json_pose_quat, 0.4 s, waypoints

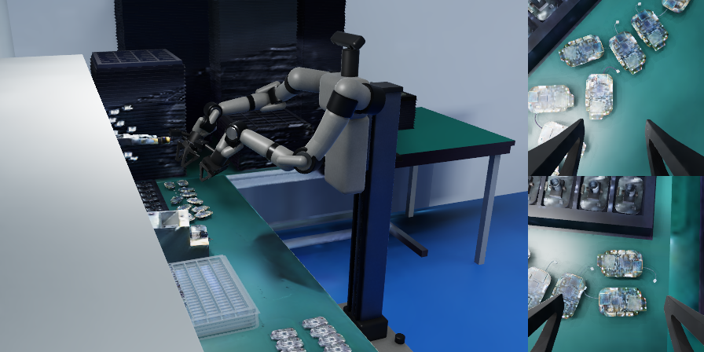R 493 -434 112, 58 3 -81, 4 -100 0, 82. L 446 -221 112, 36 -46 -82, -79 -61 0, 49. Camera 950 1680 829, -34 -88 -34, -93 36 0
{"right": {"position": [0.493, -0.434, 0.112], "rotation": [0.007, -0.952, -0.020, -0.306], "gripper": 0.082}, "left": {"position": [0.446, -0.221, 0.112], "rotation": [0.133, 0.854, -0.421, 0.274], "gripper": 0.049}}

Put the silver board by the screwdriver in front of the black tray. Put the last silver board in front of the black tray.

{"right": {"position": [0.490, -0.436, 0.110], "rotation": [0.004, -0.955, -0.020, -0.296], "gripper": 0.084}, "left": {"position": [0.443, -0.220, 0.111], "rotation": [0.134, 0.857, -0.419, 0.266], "gripper": 0.051}}
